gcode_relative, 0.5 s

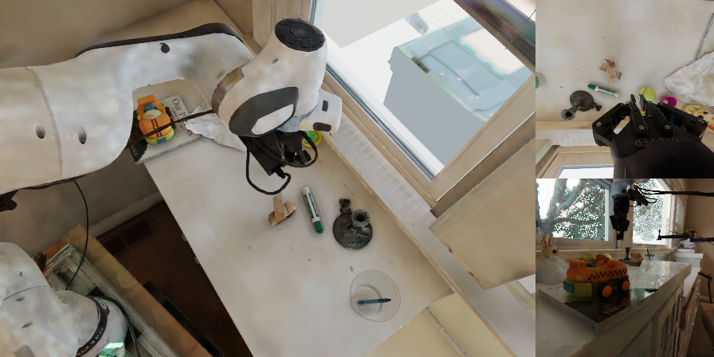R 530 -130 138, 1 3 -100, 24 97 3, 17. Camera 203 -356 811, 35 29 -89, 65 -76 1

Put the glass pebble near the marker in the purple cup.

G91 G1 X39.0 Y57.8 Z-21.4 A-0.1 B-0.2 C-0.3 S0.0
